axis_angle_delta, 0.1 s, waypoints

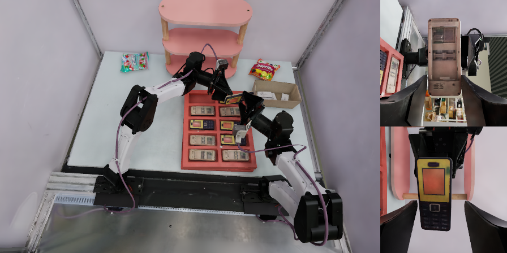R 306 -177 245, 65 76 -3, 4 0 100, 68. L 334 -126 236, -34 -94 -3, -5 -2 100, 48. Camera -199 10 946, 47 1 -88, 6 -100 2

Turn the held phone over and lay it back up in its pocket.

right position: -0.9 -2.2 -0.1; rotation: -0.13 0.99 0.01 6.4; gripper: 6.8
left position: 0.2 3.1 0.9; rotation: 0.12 -0.99 -0.06 8.2; gripper: 0.5
